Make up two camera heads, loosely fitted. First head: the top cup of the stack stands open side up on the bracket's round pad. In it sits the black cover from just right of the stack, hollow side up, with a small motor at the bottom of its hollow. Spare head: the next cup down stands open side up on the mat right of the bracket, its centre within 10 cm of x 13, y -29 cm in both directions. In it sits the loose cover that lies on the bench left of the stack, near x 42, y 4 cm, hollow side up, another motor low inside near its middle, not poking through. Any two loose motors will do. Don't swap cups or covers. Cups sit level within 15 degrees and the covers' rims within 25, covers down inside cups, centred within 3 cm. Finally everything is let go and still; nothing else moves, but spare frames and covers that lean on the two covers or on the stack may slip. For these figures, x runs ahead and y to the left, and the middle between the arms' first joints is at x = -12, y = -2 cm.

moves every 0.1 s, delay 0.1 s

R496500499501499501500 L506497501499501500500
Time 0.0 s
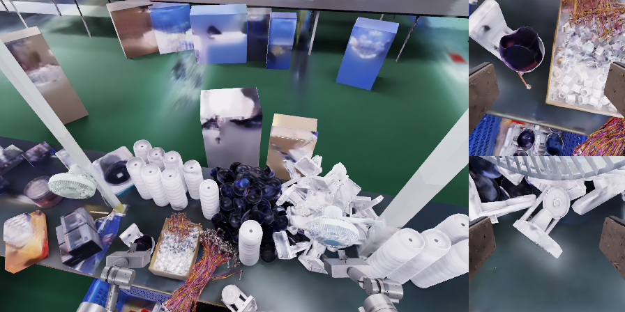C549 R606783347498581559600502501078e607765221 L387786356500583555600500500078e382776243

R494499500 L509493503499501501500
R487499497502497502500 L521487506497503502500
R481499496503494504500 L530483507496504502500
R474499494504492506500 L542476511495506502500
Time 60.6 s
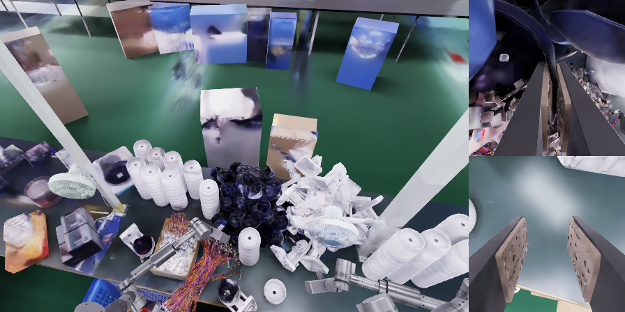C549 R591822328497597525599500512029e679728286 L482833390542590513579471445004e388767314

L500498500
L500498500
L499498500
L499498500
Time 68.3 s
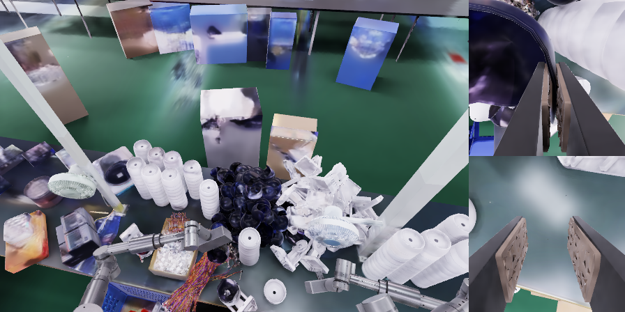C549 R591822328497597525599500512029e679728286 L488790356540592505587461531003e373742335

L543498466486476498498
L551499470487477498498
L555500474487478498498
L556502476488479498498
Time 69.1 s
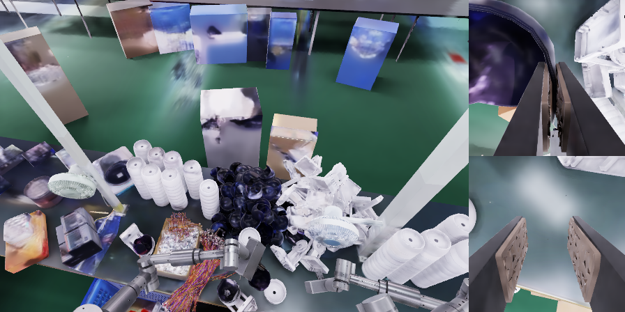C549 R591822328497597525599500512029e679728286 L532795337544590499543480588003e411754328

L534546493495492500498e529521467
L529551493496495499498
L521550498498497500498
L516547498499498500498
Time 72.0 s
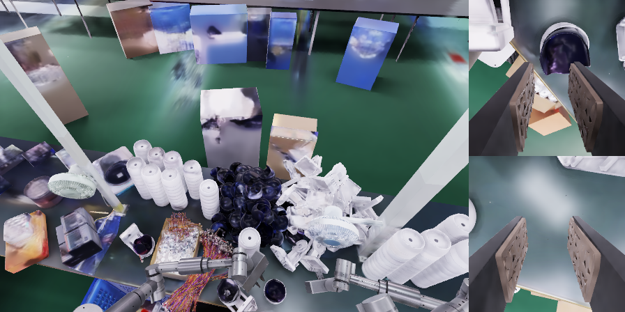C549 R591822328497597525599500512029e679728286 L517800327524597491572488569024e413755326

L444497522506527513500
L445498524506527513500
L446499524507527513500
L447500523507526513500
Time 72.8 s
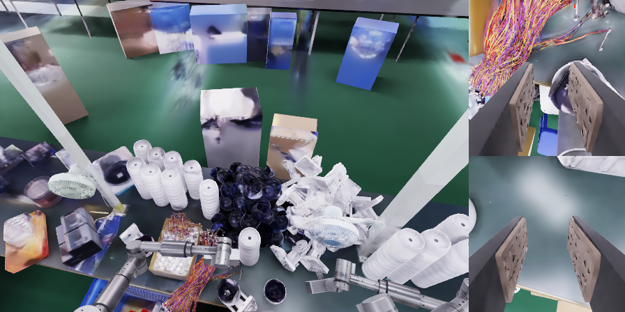C549 R591822328497597525599500512029e679728286 L472800345483598507598518489024e396739342

L459507523506526513500
L462508522506527513500
L464509522507527513500
L464512524507527512500
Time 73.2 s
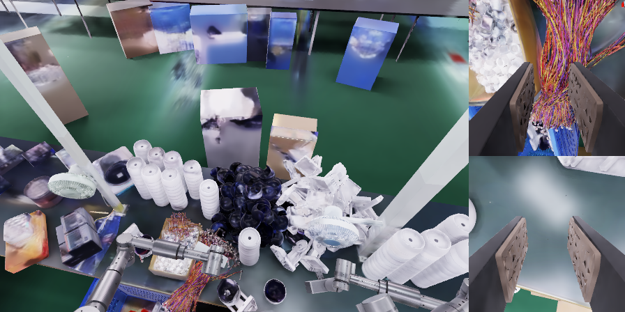C549 R591822328497597525599500512029e679728286 L456803354471592526579538453024e387731345

L462514526507527512500
L461521531506524511500
L461527535505520510500
L467527531503513507500
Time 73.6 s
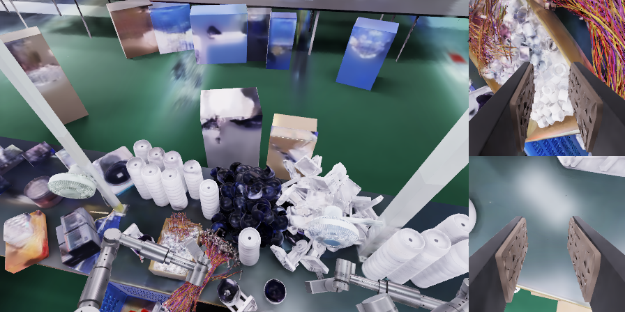C549 R591822328497597525599500512029e679728286 L440812368471584546549554432024e377725346

L474525527502508504500
L483517519501504502500
L489510511501502502500
L495505505
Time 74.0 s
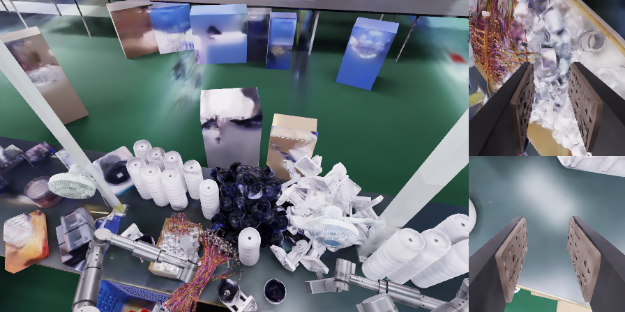C549 R591822328497597525599500512029e679728286 L432820376471581550541558430024e370723345

L498502501
hold
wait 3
L499504503
L497509506501499500500
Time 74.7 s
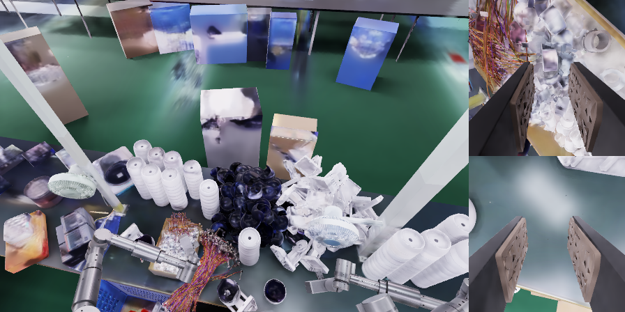C549 R591822328497597525599500512029e679728286 L431821377471581550541558429024e370724345

L494516510502498500500
L493521513503498500500
L494517510
L496511506
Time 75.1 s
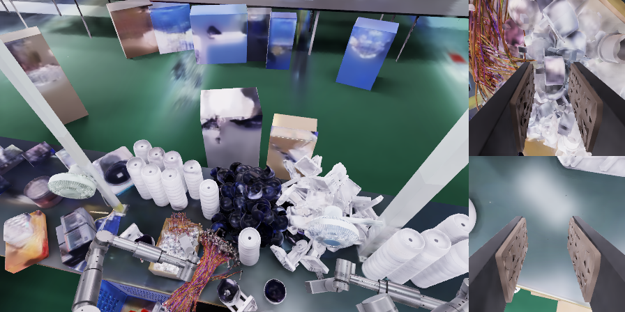C549 R591822328497597525599500512029e679728286 L428828382470580552542560433024e370726344

L498505503500500500495
L500501500500500500495
L500500500500500500490
L500500500500500500490
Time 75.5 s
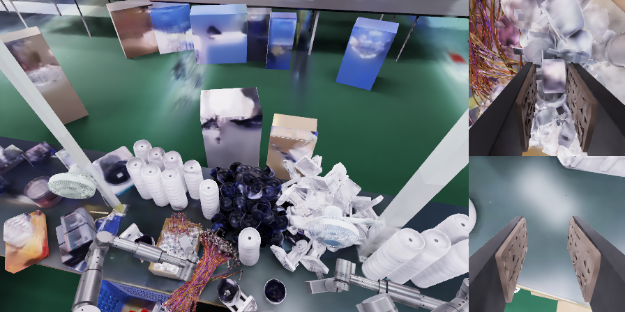C549 R591822328497597525599500512029e679728286 L428829382470580552542560433016e371726344

L500500501500500500493
L500500500500500500495
L500500500500501500495
L502494497500500500505
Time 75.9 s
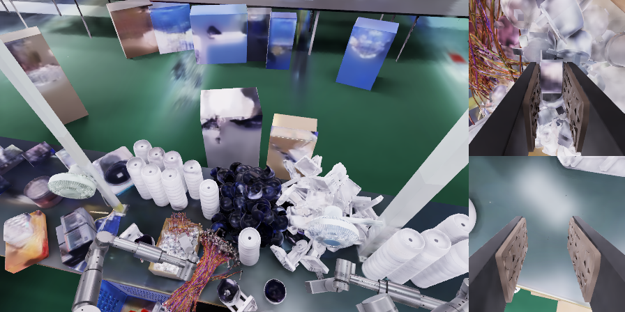C549 R591822328497597525599500512029e679728286 L428829382470580552542560432015e371726344

L504488493
L506477489
L507467488
L505473492
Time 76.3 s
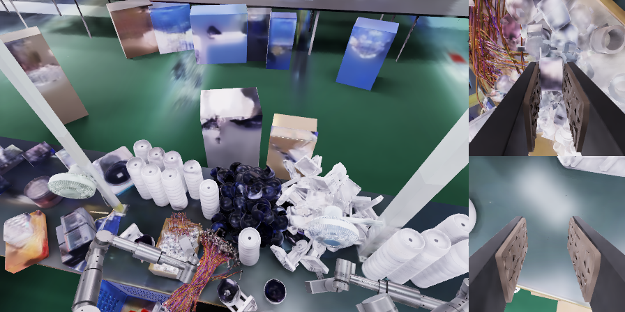C549 R591822328497597525599500512029e679728286 L430821377469580552542560432015e370725345

L503481497
L501490499
L500497501
hold
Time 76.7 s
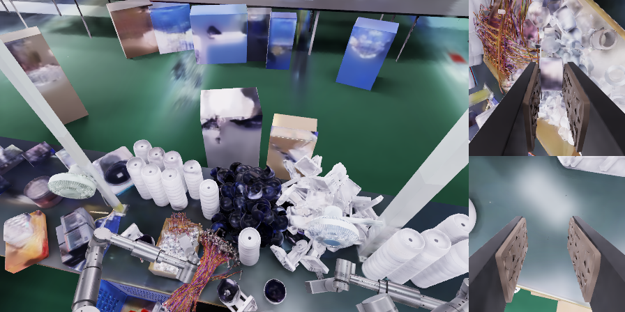C549 R591822328497597525599500512029e679728286 L431816376470580552542560432015e370722345

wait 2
L506499496499502499500
L511497493498503498500
L522495486497505496500
L531493480495507495500
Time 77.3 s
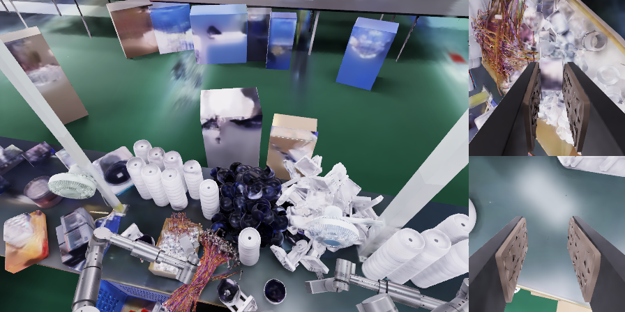C549 R591822328497597525599500512029e679728286 L435815373474582551541557429015e371722346

L541490474494509493500
L548488470493510492500
L551488468492511492500
L551488468493511492500
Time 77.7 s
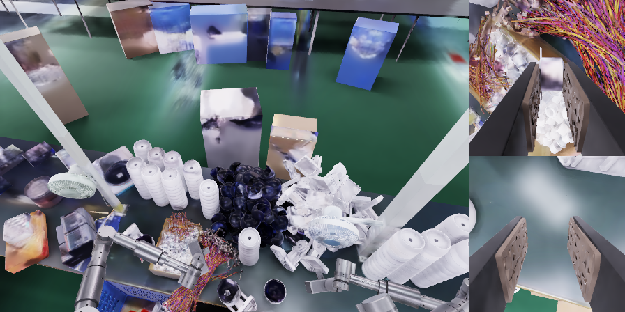C549 R591822328497597525599500512029e679728286 L455810361491589544535544418015e376722347

L552490469493511492500
L552491470493511492500
L553492470493510492500
L553494470493510492500
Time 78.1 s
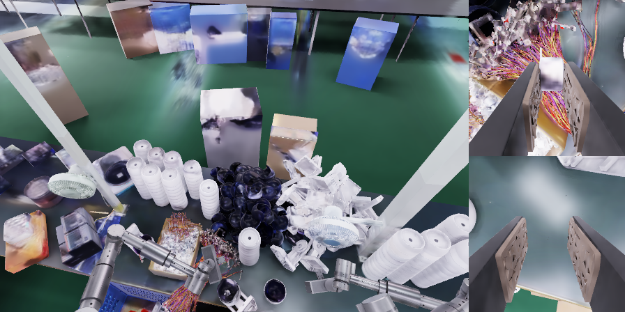C549 R591822328497597525599500512029e679728286 L478806348509593535526531409015e386723349

L554496471493510492500
L554497472494510493500
L555498472494509493500
L556499472494509493500e532512494
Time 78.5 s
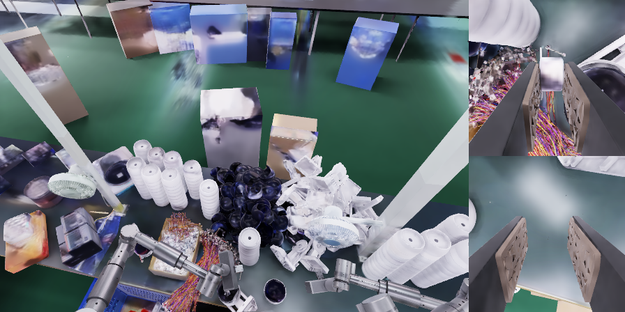C549 R591822328497597525599500512029e679728286 L502805337524594523515520403015e398726348

L556501473494509494500
L555504473494508494500
L551516478495507494500
L548528481496506496500
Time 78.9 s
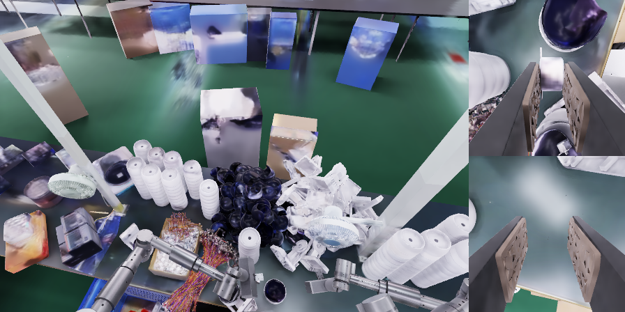C549 R591822328497597525599500512029e679728286 L526807327536593512505511401016e412731345

L536532489498503498500
L525533494499502499500
L514525496
L508516498
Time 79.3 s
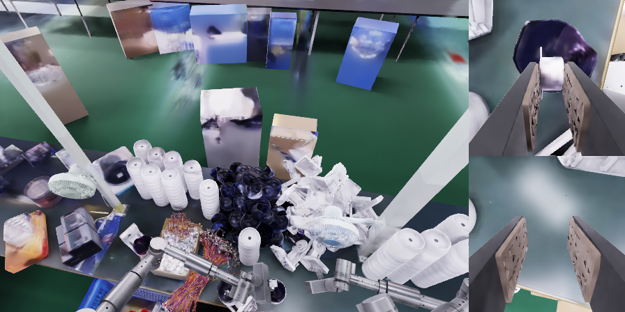C549 R591822328497597525599500512029e679728286 L538820325537592509501509400016e422735340

L504508499
L501502499
hold
hold
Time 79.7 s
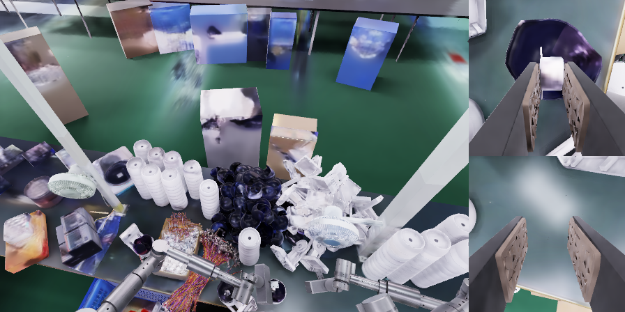C549 R591822328497597525599500512029e679728286 L539822324538592509501509400016e423737338

L501507501
L503514502
L505527502
L508538502
L508535501
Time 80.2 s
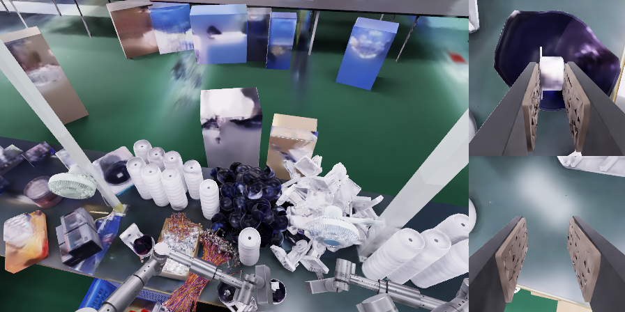C549 R591822328497597525599500512029e679728286 L541833326538592509501509400016e425740336

L507528500
L505521500
L504515499
L502508500
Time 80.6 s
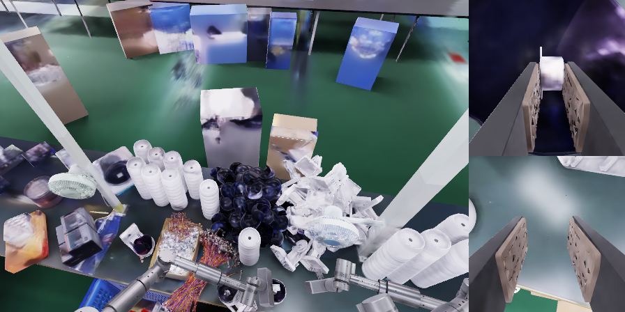C549 R591822328497597525599500512029e679728286 L543843326538592509501509400016e429743332

L500502500
hold
hold
L500500500500500500514
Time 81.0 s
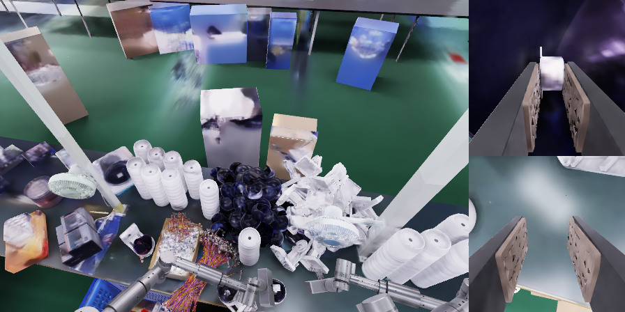C549 R591822328497597525599500512029e679728286 L544843326538592509501509400016e429744331

L500500500500500500510
hold
hold
hold
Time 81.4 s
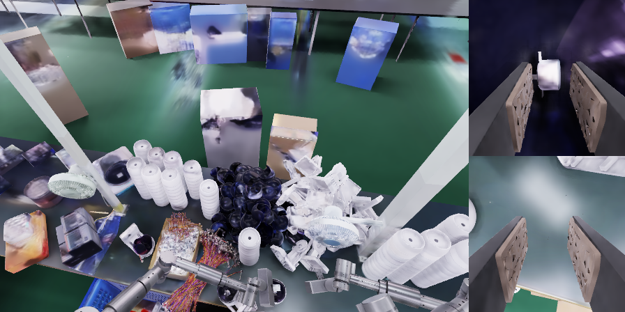C549 R591822328497597525599500512029e679728286 L544843326538592509501509400026e429743331

hold
L498494499
L497488499
L494476498
L491465499
L486454500
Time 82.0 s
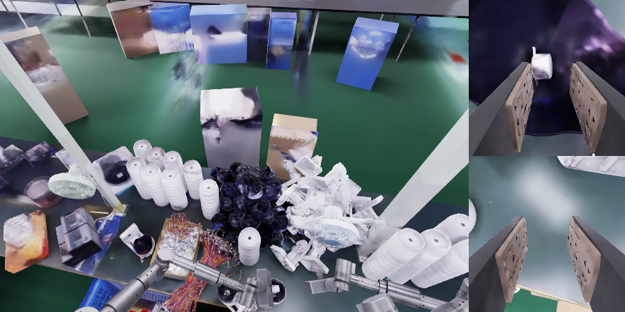C549 R591822328497597525599500512029e679728286 L541835324537592508500509400026e425740335

L481447501
L475448505
L471451509
L472459509
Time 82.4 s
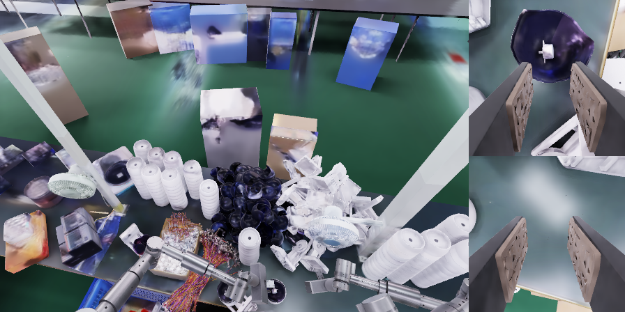C549 R591822328497597525599500512029e679728286 L530812325537592508500509400026e415733343

L475467509
L482478507
L489486504
L495494502
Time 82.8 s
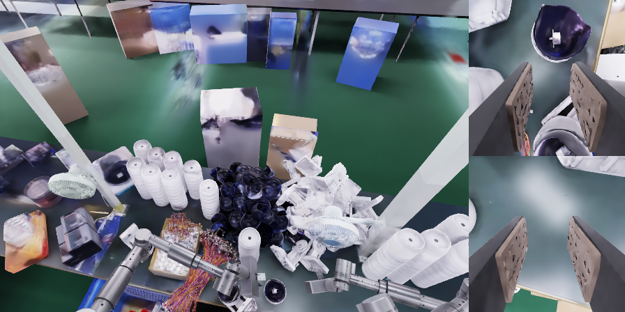C549 R591822328497597525599500512029e679728286 L522802327537592508500509400026e407728347

hold
hold
hold
hold
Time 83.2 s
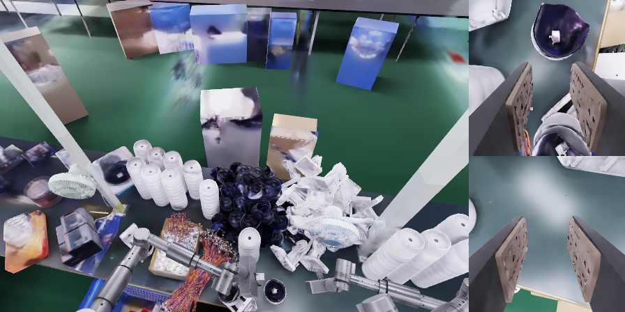C549 R591822328497597525599500512029e679728286 L522802327537592508500509400026e407728347

hold
hold
hold
hold
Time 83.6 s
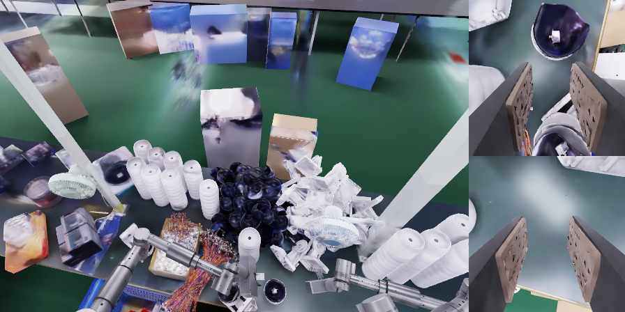C549 R591822328497597525599500512029e679728286 L522802327537592508500509400026e407728347

hold
hold
hold
hold
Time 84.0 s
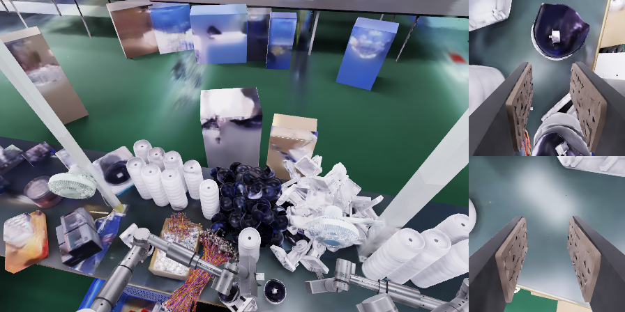C549 R591822328497597525599500512029e679728286 L522802327537592508500509400026e407728347

hold
hold
hold
hold
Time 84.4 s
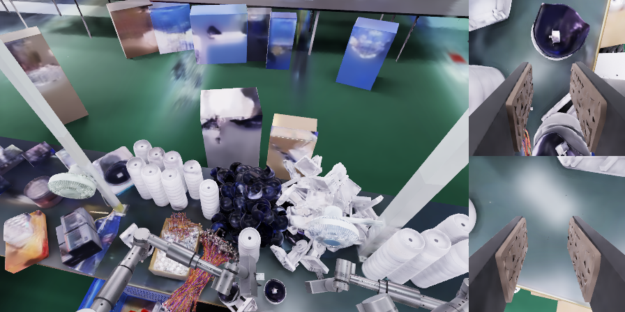C549 R591822328497597525599500512029e679728286 L522802327537592508500509400026e407728347

done
